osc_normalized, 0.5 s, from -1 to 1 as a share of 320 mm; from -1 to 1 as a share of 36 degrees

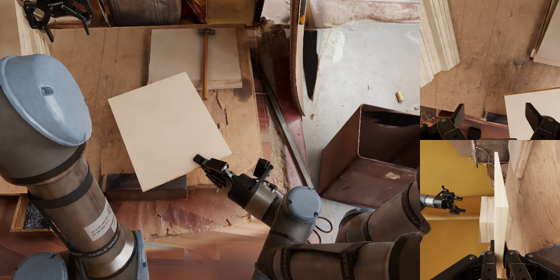R 327 25 136, 52 85 0, -1 0 -100, 12. L 578 383 292, -19 -7 -98, 36 -93 0, 87. Camera -23 -24 909, 47 3 -88, 8 -100 1

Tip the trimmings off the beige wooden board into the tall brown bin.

[-0.185, 0.285, -0.161, -0.002, 0.000, -0.444, 1.00, 0.000, 0.000, 0.000, 0.000, 0.000, 0.000, -1.00]
